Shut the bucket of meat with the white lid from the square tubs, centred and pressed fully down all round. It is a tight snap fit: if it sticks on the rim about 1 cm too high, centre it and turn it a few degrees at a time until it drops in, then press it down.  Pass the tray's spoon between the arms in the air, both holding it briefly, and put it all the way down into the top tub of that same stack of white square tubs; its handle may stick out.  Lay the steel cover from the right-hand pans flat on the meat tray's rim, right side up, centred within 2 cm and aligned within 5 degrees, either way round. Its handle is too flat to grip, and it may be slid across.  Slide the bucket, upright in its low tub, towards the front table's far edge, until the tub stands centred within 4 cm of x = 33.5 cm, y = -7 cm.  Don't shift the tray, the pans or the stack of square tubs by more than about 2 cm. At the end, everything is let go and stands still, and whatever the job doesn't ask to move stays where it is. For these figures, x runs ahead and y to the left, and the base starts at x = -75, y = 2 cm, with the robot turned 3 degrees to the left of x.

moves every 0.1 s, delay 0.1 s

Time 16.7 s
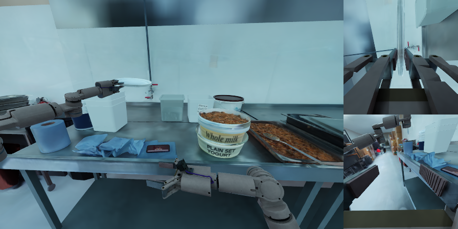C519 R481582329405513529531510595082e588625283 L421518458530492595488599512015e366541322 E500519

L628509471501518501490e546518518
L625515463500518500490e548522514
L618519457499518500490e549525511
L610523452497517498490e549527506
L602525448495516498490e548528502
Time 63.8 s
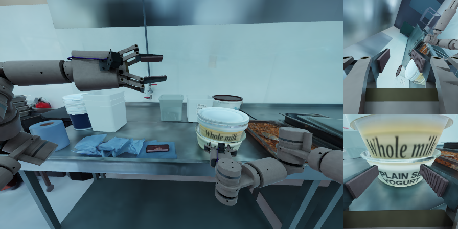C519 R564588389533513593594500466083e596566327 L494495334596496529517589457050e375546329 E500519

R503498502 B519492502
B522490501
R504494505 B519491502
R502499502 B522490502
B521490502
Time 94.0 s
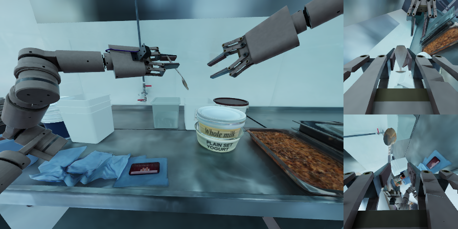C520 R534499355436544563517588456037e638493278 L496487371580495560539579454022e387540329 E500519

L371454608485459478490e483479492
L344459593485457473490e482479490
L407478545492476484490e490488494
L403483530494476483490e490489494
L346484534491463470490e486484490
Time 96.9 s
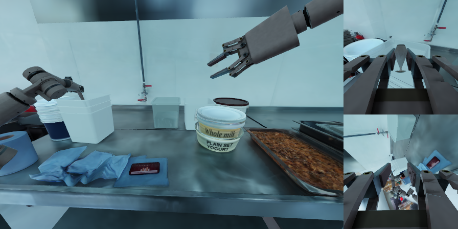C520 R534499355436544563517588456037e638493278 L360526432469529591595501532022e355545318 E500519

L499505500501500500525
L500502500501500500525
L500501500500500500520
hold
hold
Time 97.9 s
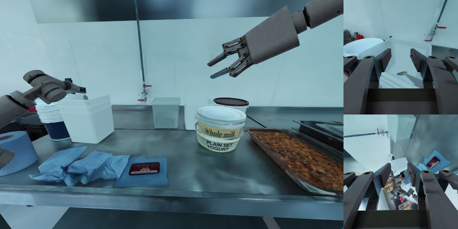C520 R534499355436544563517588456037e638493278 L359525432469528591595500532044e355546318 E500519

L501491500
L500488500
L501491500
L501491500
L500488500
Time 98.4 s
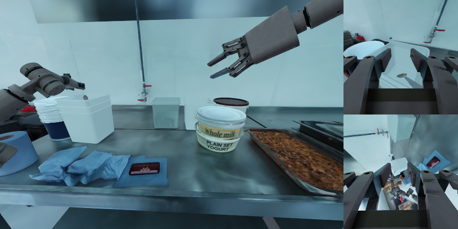C520 R534499355436544563517588456037e638493278 L359520432469528591595500532044e357542319 E500519

L500491500
L501491500
L500488500
L500491500
L500497500
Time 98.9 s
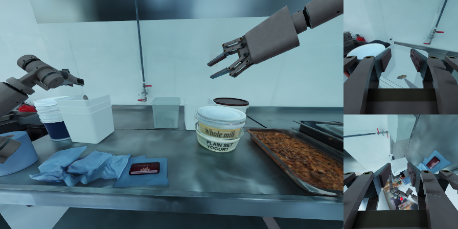C520 R534499355436544563517588456037e638493278 L359515432469528591595500532044e359539319 E498519

hold
hold
hold
E330515
E330515
E378506
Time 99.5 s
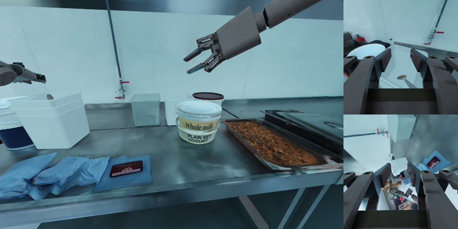C521 R511500359427544552524588460037e626494300 L326516406455528585588500547044e344540295 E486521

E448501
E489500
hold
hold
R499497502501499501500e501502502
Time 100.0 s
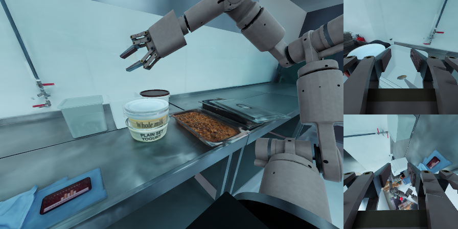C523 R461497354412544516539588474037e591492351 L273513318423528558560500580044e337537226 E466522

R498486507502497505500e503507509
R499472516504496511500e507514518
R503458528507496516500e512521525
R511445542511498521500e515528529
R524435557513501524500e520534529
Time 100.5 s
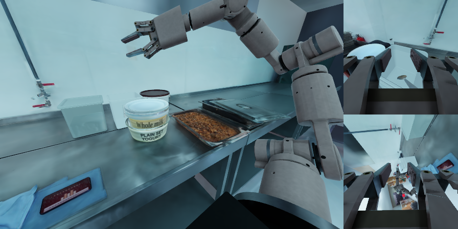C523 R462479367403519515517598488037e596501359 L273513318423528558560500580044e337537226 E466522

R543428572516506527500e525539527
R565425585519513528500e529543523
R591428593521521527500e533544516
R614435593523528525500e536544508
R634445583524533521500e538541500
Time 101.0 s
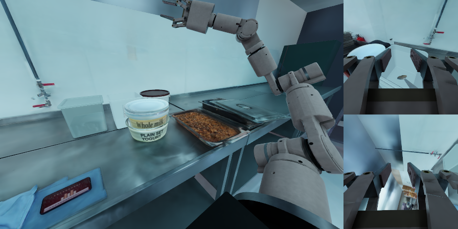C523 R503438412417460538472590533037e611522369 L273513318423528558560500580044e337537226 E466522

R647455567523537517500e538537492
R648465546522540512500e536531486
R640473523521539508500e533526483
R625477503518536506500e528520482
R600483492514530504500e524513481
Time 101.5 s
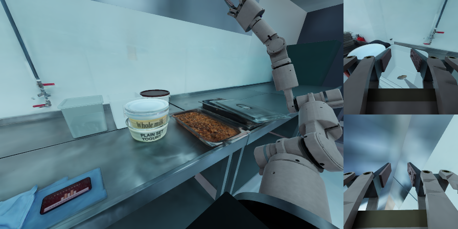C523 R580418432466424556499559581037e628538364 L273513318423528558560500580044e337537226 E466522

R569490489510523500500e518507483
R538496492505514500500e510504490
R514499496501505500500e503502497
R502500500
hold
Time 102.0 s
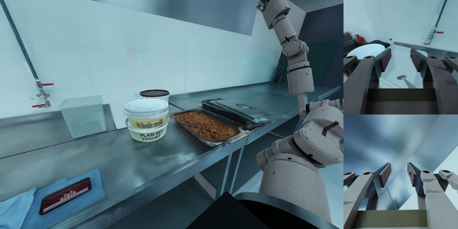C523 R599414428479419554518551584037e635541359 L273513318423528558560500580044e337537226 E466522

hold
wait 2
R503503504500503499500e501501499
R513514517500511497500e505504495
R524528532499521493500e509508489
R536543543497530487500e514510484
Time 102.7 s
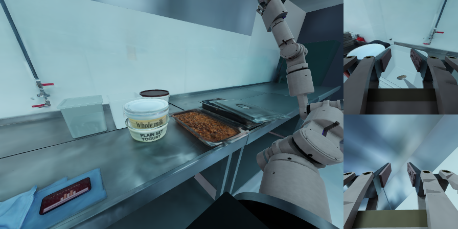C523 R604421435484420558535550579037e637543356 L273513318423528558560500580044e337537226 E466522

R545556546497537481500e517511477
R552568544497542475500e519511471
R554578536497546467500e519512468
R554587526496544462500e519508461
R550597517493542456500e518504455
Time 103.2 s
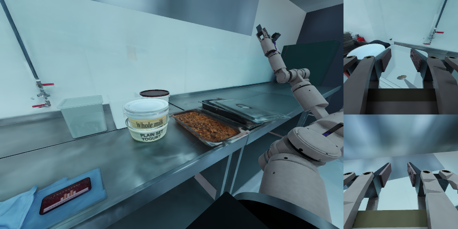C523 R632459456494428569598510519037e646547340 L273513318423528558560500580044e337537226 E466522

R546604505491539451500e515500452
R541612493489533448500e511496450
R538618481486526448500e507493450
R536620469484519450500e503490451
R534616456482513454500e500488454
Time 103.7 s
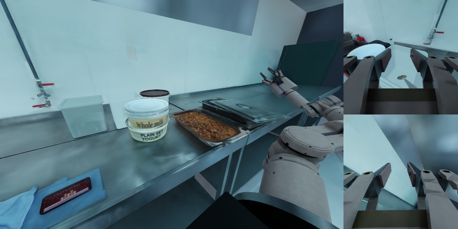C523 R653521450479458588556421476037e651546315 L273513318423528558560500580044e337537226 E466522

R530607447482508461500e497487458
R526593443483504468500e495487465
R521575446484501476500e494488472
R515553456488500483500e495491480
R509529474493500491500e497495489
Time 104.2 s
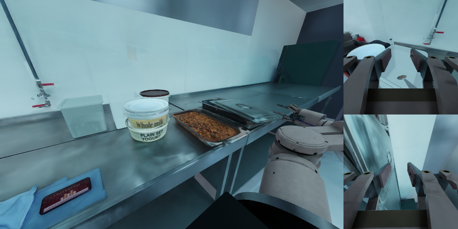C523 R665567422472501596501400501037e650540298 L273513319423528558560500580044e337537226 E466522

R503510491498500497500e499498497
R500502498
R500501500
hold
hold
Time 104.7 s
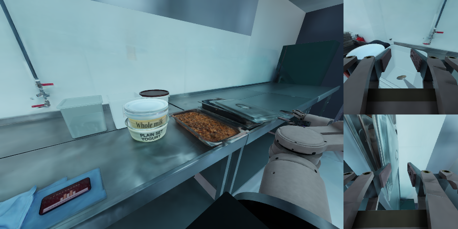C523 R666569419473503596498400503037e649540295 L273513318423528558560500580044e337537226 E466522

R500506499
R500512498
R500510498
R500510499
R500513499499500501500
R500511499
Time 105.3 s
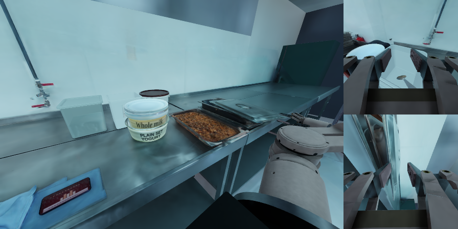C523 R666575418473504596499400504037e650543295 L273513318423528558560500580044e337537226 E466522

R499510502
R497511506
R498508506
R498503508
R496501512
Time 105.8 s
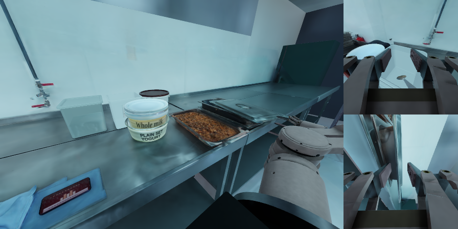C523 R665579420472504596500400504037e651546297 L273513318423528558560500580044e337537226 E466522

R496501510
R497501510
R497500512
R496500510
R496500510
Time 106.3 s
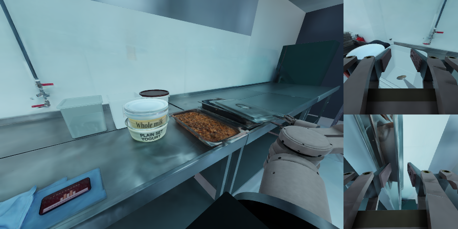C523 R663580427473504596499400504037e651546301 L273513318423528558560500580044e337537226 E466522

R496500513
R497500511
R497500510
R496500512
R497500508
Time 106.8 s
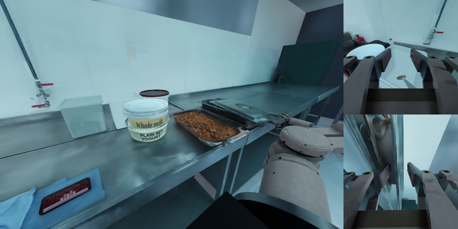C523 R661581433472504596499400504037e652547304 L273513318423528558560500580044e337537226 E466522

R498500506
R498500508
R498500505500500500463
R499500501500500500463
R500500500500500500476
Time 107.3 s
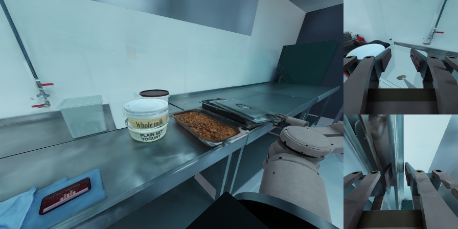C523 R661580436472503596499400503019e652547306 L273513318423528558560500580044e337537226 E466522

R500500500500500500482
R500500500500500500482
R500500500500500500482
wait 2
R500494500502500501490
R500488500504500501490
R500490500503500501490
R501490500503500501483
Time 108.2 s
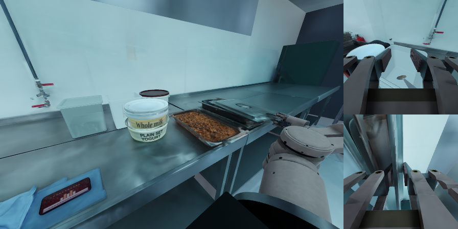C523 R661578436473501596499400501017e652548306 L273513318423528558560500580044e337537226 E466522

R500486500504500501483
R500488500503500502483
R500488500504500502490
R500486500505500501490
R500489500503500501490
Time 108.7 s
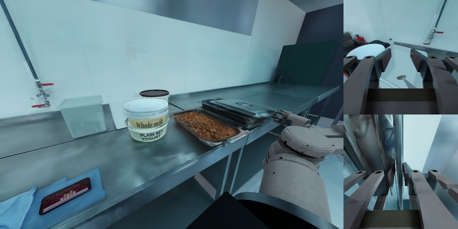C523 R660571436472493596501400493018e652549305 L273513318423528558560500580044e337537226 E466522

R500489500503500501490
R500486500504500501490
R501488500504500501490
R500488500504500501490
R500486500504500502490
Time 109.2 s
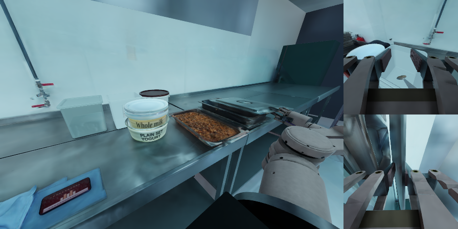C523 R661565436473487595503401488018e652551305 L273513318423528558560500580044e337537226 E466522

R501488500504500501490
R500488500504500501490
R499485500504500501490
R500488500504500501490
R500494500
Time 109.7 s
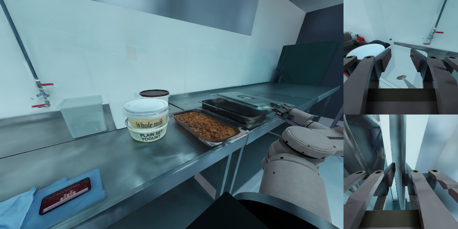C523 R661559436473480594505402481018e652552304 L273513318423528558560500580044e337537226 E466522

R500497500
hold
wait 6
R496502499500499499490e500498499
R482506495500497497490e500496496
R466511490499495496490e499493491
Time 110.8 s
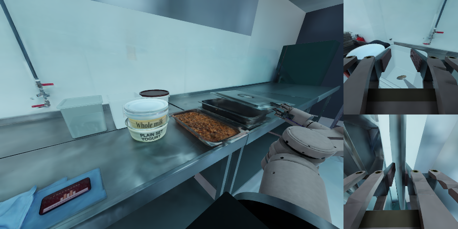C523 R658560435471480594503402480018e652551303 L273513318423528558560500580044e337537226 E466522

R453515483499492496490e498491487
R443518476499491496490e497488485
R437519469499491496490e496485483
R435517463499492498490e495483482
R437514459500493500490e494482481
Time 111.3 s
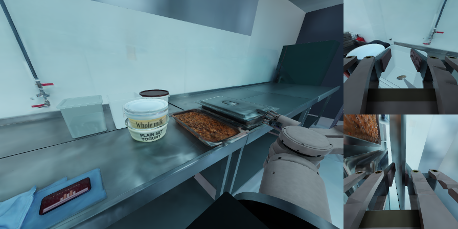C523 R625568421455484588499402482018e650545296 L273513318423528558560500580044e337537226 E466522

R441509457500495502490e493481482
R447503458499497503490e491479482
R454498461498499504490e490480483
R462494466498502505490e490481485
R471492472499503505490e491484488
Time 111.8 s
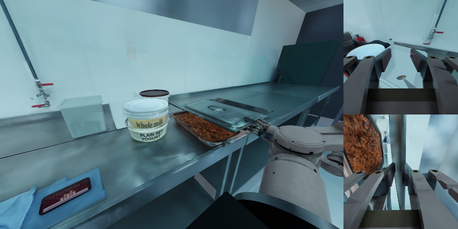C523 R597569399452482586505402483018e646535287 L273513318423528558560500580044e337537226 E466522

R478492479499503504490e493487491
R485493485498503503490e494489493
R492496491499502502490e496493495
R498498497e499498498
hold
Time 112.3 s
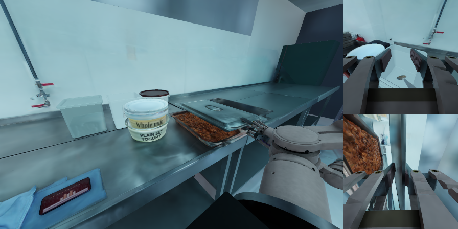C523 R591566392457481588509402483018e643530283 L273513318423528558560500580044e337537226 E466522

hold
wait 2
R499506498499500500490
R499512497498500499490
R500510498
R500510499498500499490
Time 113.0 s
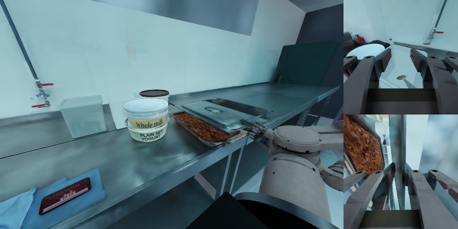C523 R590570391457483589508401485018e643531283 L273513318423528558560500580044e337537226 E466522

R500513498
R500510498499500499490
R499509499498500499490
R500513500497499498490
R500511500
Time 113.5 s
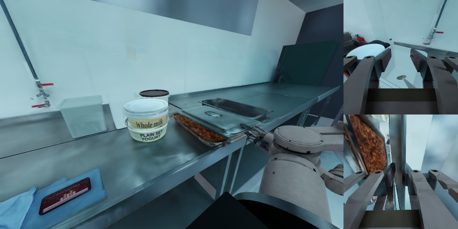C523 R591576390456488589505401489018e644533283 L273513318423528558560500580044e337537226 E466522

R500510500498500499490
R500512500497500499490
R499510500
R499510500498500499490
R500513500497500498490
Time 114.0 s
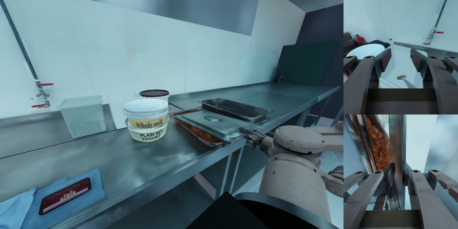C523 R591582390456492590503400493018e645534284 L273513318423528558560500580044e337537226 E466522

R500510500
R500511500498500499490
R500514500497500498490
R500510499
R500510499498500499490
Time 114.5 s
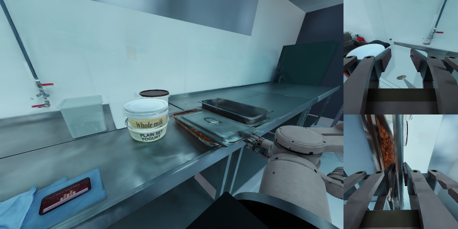C523 R591587390456497590501400497017e646536284 L273513318423528558560500580044e337537226 E466522

R499514500497500498490
R499511500498500498490
R500510500498500499490
R500512500
R500511500
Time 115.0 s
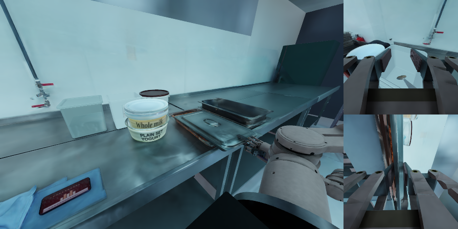C523 R591593390456501590500400501017e646538285 L273513318423528558560500580044e337537226 E466522

R500509500
R500505500
hold
R500501499500500499516
R500501499499500499516
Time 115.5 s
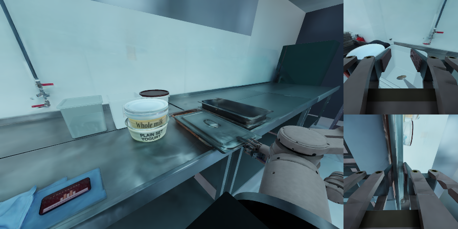C523 R591595390456501590500400501018e647541285 L273513318423528558560500580044e337537226 E466522

R500501500499500500513
hold
hold
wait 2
R502500495
R505500489
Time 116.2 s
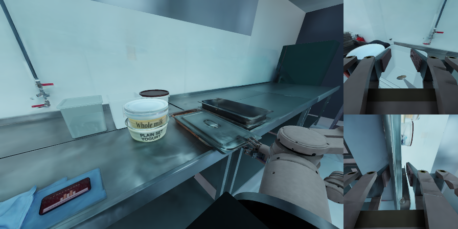C523 R590594390456501590500400500031e647540284 L273513318423528558560500580044e337537226 E466522

R505501492
R505501492
R506500489
R504501492
R504501492
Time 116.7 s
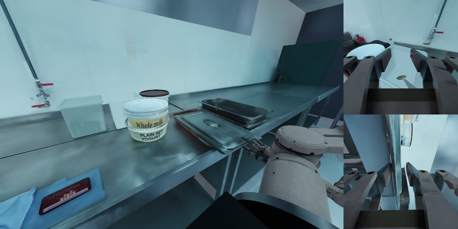C523 R593595385456501590499400501031e645537282 L273513318423528558560500580044e337537226 E466522

R506500489
R505500492
R505500491
R506500489
R504501492
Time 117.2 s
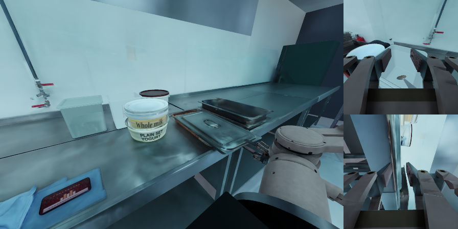C523 R596595379456501590500400500031e644535281 L273513318423528558560500580044e337537226 E466522

R504501492
R505500491
R504500492
R502500496490500520540
R501500499480500540540
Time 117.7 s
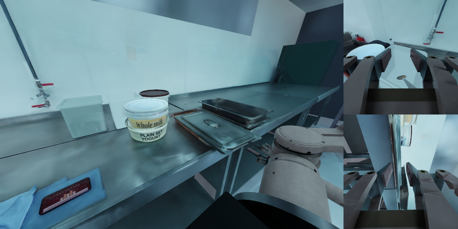C523 R598595375456501590514401507043e644533281 L273513318423528558560500580044e337537226 E466522

R500501500478500543537
R499501500478500543519
R499501499479500543508
R499501500479500544500
R499501500478499544500
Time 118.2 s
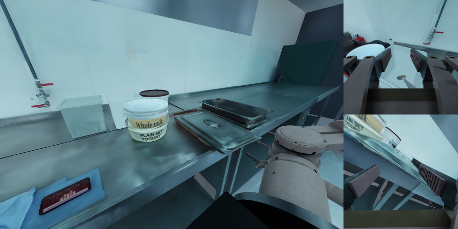C523 R598595375456501590582458540080e648530294 L273513318423528558560500580044e337537226 E466522

R499501500478499543500
R498497504486500522500
R497492508493500500500
R498494505496500498500
R497495505496499498500
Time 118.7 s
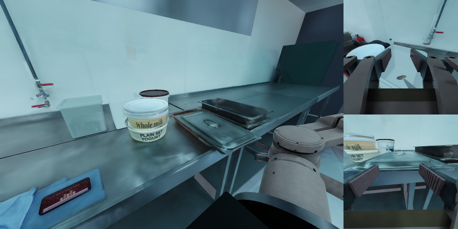C523 R597593377455506589589500545080e647524306 L273513318423528558560500580044e337537226 E466522

R497492508494500497500
R498495505495500498500
R498495505496500498500
R497492508495500497500
R498495505495499498500
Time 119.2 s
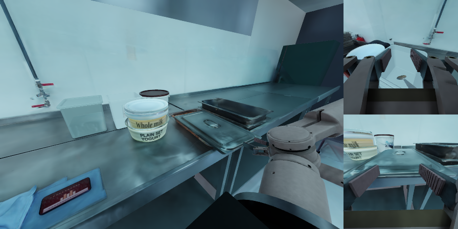C523 R596589381456515589590499544080e643515315 L273513318423528558560500580044e337537226 E466522

hold
hold
hold
hold
R497503505
R493506509
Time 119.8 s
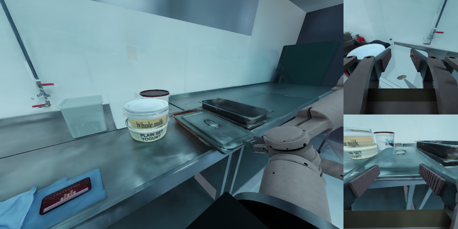C523 R595589382456518588589500545080e640511321 L273513318423528558560500580044e337537226 E466522

R493504507
R494504507
R493506509
R494504508
R495502509
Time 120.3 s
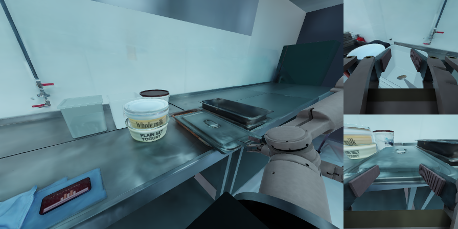C523 R592592387456518588589500545080e641514322 L273513318423528558560500580044e337537226 E466522

R494503511
R495502508
R495501509
R494501512
R495500509
